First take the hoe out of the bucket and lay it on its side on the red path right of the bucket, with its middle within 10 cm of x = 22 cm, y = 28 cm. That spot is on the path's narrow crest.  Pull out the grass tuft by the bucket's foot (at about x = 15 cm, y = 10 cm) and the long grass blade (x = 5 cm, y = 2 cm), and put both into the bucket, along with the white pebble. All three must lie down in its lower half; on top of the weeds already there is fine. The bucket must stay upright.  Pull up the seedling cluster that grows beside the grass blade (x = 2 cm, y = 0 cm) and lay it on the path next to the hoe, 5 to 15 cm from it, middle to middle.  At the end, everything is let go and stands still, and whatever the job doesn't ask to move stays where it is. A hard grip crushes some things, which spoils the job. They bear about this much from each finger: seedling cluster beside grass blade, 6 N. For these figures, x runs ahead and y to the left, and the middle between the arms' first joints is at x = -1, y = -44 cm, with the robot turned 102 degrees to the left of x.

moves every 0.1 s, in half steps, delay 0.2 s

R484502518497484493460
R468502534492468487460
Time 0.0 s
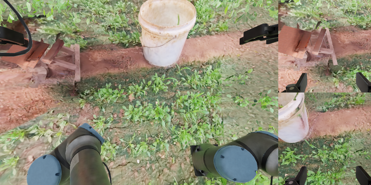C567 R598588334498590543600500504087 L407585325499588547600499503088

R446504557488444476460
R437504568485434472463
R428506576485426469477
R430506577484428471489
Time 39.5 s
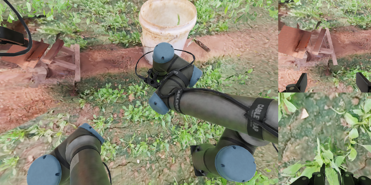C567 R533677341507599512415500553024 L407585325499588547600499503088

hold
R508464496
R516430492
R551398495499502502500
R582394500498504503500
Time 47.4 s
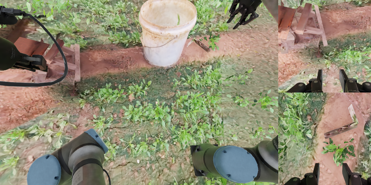C567 R626630402492600496457500590045 L426601308500596527600501498024

L596578414469506502500
L596578414470508501500
L596578414469508502500
L597580412469506502500
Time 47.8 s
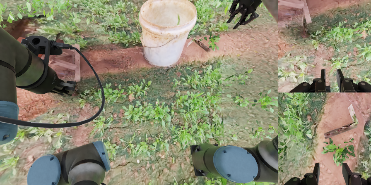C567 R626630402492600496457500590045 L444615293499600509600502494023

L597580412469506502500
L596578414469506502500
L598578415469508502500
L596578414470506503500
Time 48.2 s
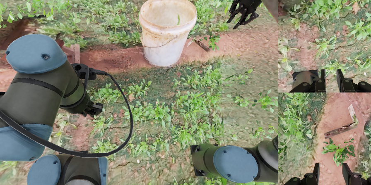C567 R626630402492600496457500590045 L459627279498600492599501490023

L588570423473506503500
L577562430476506502500
L560548447482504502500
L548538458484502501500
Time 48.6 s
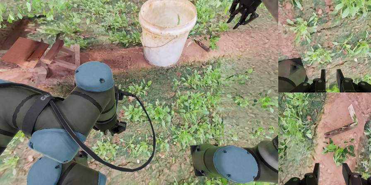C567 R626630402492600496457500590045 L478642263495596472599501485023

L525520479493500500500
L510508490
hold
hold
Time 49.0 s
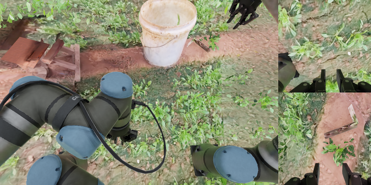C567 R626630402492600496457500590045 L484646258495594467599500484023

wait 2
L517522480506488502500
L534544463515478503500
L560572437525460503500
L571584428530452502500
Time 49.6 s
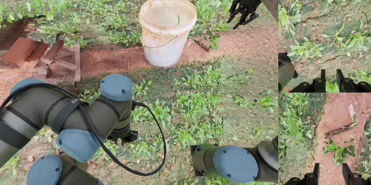C567 R626630402492600496457500590045 L485648256495595468599501488023

L573598422535446503500
L570600427535448503500
L547600448526458504500
L532596466518470503500
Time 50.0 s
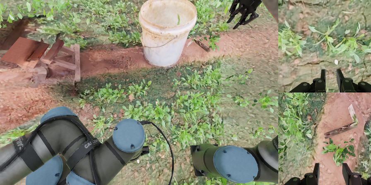C567 R626630402492600496457500590045 L499666242501599490598502522023

L511576488510482503500
L505558494509488501500
L500528500504494501500
L498514499
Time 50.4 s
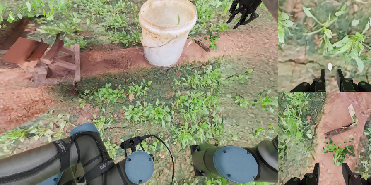C567 R626630402492600496457500590045 L503680238500600499593500536023

L500500500
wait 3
L502502501
L502504501500500497500
L502506501
L498506499498500496500
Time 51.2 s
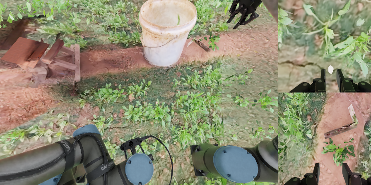C567 R626630402492600496457500590045 L503683238500600500593500537023

L498506499
L498506499498500496500
L500506500
L498506499497500498500
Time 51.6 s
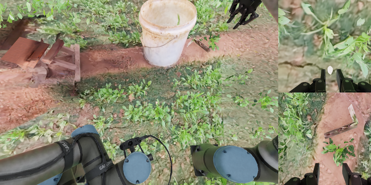C567 R626630402492600496457500590045 L503684238502600499593498537023

L498506499
L498506499497498498500
L500506500
L500506500498498496500
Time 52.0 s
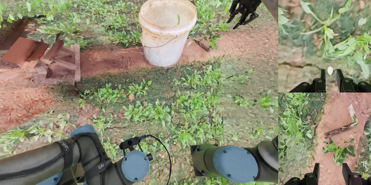C567 R626630402492600496457500590045 L503684238504600498593497538023

L500506500
L498508499498500496500
L498508499
L498506499
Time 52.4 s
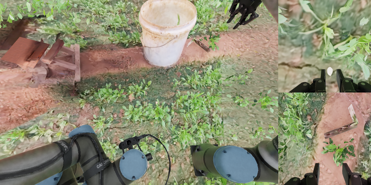C567 R626630402492600496457500590045 L504685238506600497592496538023

L500506500
L498506499
L498506499
L498506499
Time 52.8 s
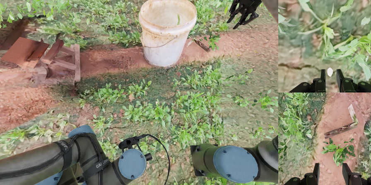C567 R626630402492600496457500590045 L504686238507600496592495538023

L500508500
L498508499
L498506499
L498504499
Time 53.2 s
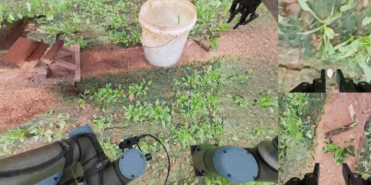C567 R626630402492600496457500590045 L504687238507600496592495538023

hold
hold
hold
hold
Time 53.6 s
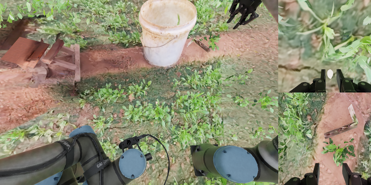C567 R626630402492600496457500590045 L504688238507600496592495538023

L498502499498500499477
L500502500498500499477
L500500500498500499477
L502498501500500500491
L502498501500500500491
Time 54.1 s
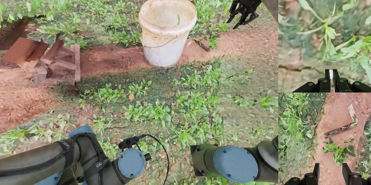C567 R626630402492600496457500590045 L503688237507600495592495538009

L502500501500500500491
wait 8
L500478500
L500458500
L501432508503504500491
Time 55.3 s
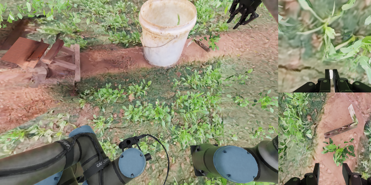C567 R626630402492600496457500590045 L503688237507600495592496538009

L503424517503508500491
L505394531506514499491
L506374539506516502491
L509360553507520500491
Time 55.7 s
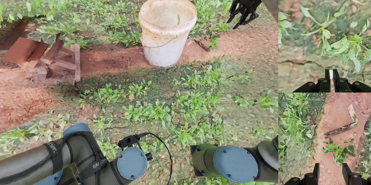C567 R626630402492600496457500590045 L504674240507600496594495534009

L510364561507522500491
L512376583507524500491
L514386597509524501491
L517404616508524503491
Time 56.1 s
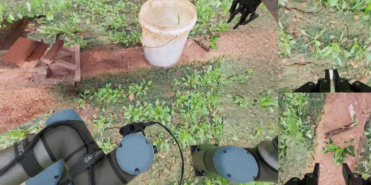C567 R626630402492600496457500590045 L505652249506600499597494523010

L520416623509524501491
L521428631506522502491
L521430631507522500491
L522432634506522502491
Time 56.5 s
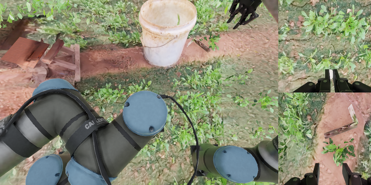C567 R626630402492600496457500590045 L509634270506600504600494508010

L522430634509524501491
L522430634508524503491
L521430631508524503491
L521434631506522502491
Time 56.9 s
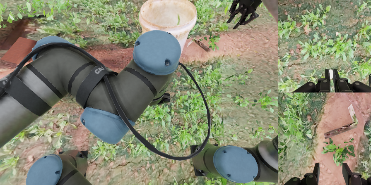C567 R626630402492600496457500590045 L513622294506600507600495493010

L522434634507522500491
L522440637507524500491
L524442638508524503491
L526452639506520502491
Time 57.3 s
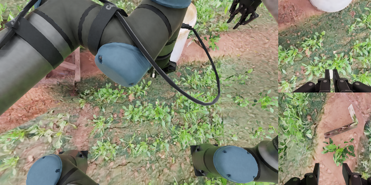C567 R626630402492600496457500590045 L517609318506599511598496478010

L526454642504514501491
L528464643502508501491
L528466643
L529474644
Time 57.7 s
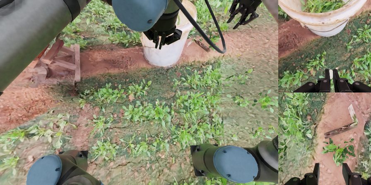C567 R626630402492600496457500590045 L522599347507599514594498466010

L528478646
L527486633
L525490619
L519494590
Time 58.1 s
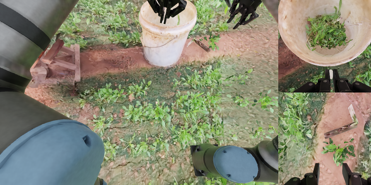C567 R626630402492600496457500590045 L528595373506599514594499466010

L516494571
L507498535
L502500514
hold
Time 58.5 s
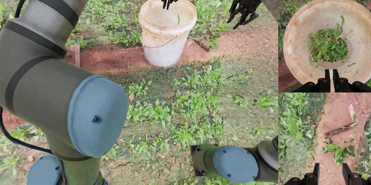C567 R626630402492600496457500590045 L530594386506599514594499466010

hold
hold
hold
hold
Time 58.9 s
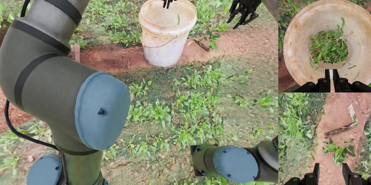C567 R626630402492600496457500590045 L531594387506599514594499466010

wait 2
L504536505
L505572511
L507622517
L510642520
L511658523
L511658523
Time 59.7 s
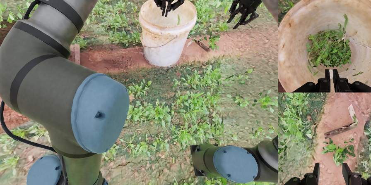C567 R626630402492600496457500590045 L532612390506599514594499466009

L510644520
L510628517
L506594512
L504574508
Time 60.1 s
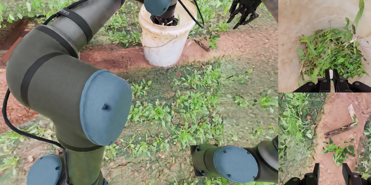C567 R626630402492600496457500590045 L533637393507599514594499466009

L502538504
L502520501
L500506500500500500517
L500504500500500500517
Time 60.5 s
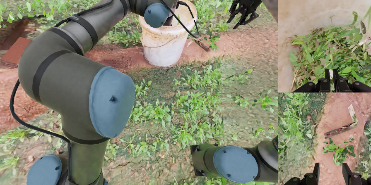C567 R626630402492600496457500590045 L534646395507599514594499466009

L500504500500500500517
L502500501498500499508
L502500501
hold
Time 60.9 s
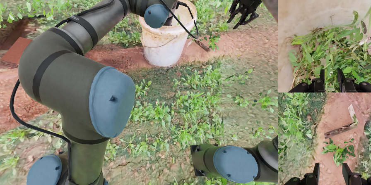C567 R626630402492600496457500590045 L534646394507599514594499466027

hold
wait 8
L497464493
L494428488
L492376484
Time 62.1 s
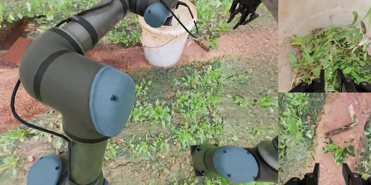C567 R626630402492600496457500590045 L534646394507599513594498466026

L491352481
L490336480
L489336477
L490348480
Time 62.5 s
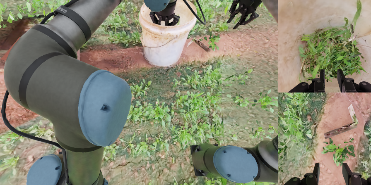C567 R626630402492600496457500590045 L532622391507599513594498466026

L491360481
L495392486
L495418489
L498462496
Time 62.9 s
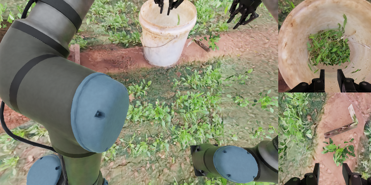C567 R626630402492600496457500590045 L530596387507599514594498466026

L500484497
L502500501
hold
hold
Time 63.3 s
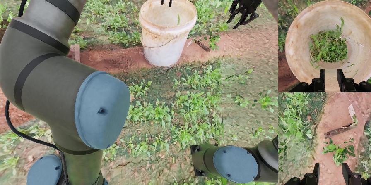C567 R626630402492600496457500590045 L530592387507599513594498466026

hold
hold
hold
hold
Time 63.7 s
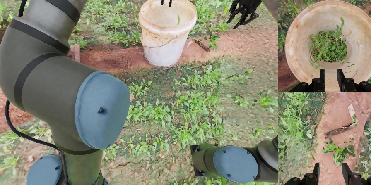C567 R626630402492600496457500590045 L530592387507599514594498466026

hold
hold
hold
hold
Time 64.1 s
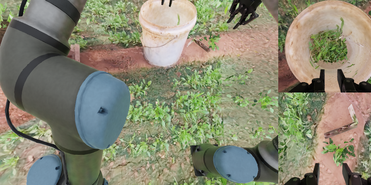C567 R626630402492600496457500590045 L530592387507599514594498466026

hold
hold
hold
hold
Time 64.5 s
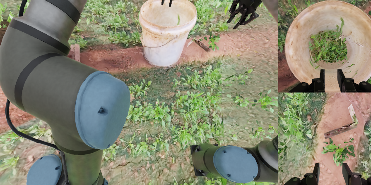C567 R626630402492600496457500590045 L530592387507599514594498466026

done
